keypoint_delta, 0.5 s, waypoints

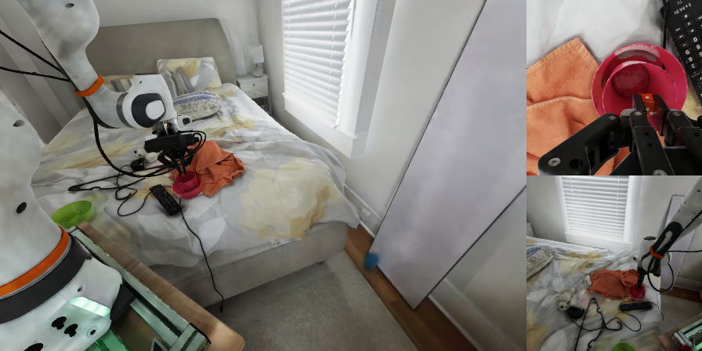R -346 433 658, -1 100 0, -97 -1 -23, 15. Camera 527, -5 59 81, 100 8 0

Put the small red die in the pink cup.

R502554500487499502515499508
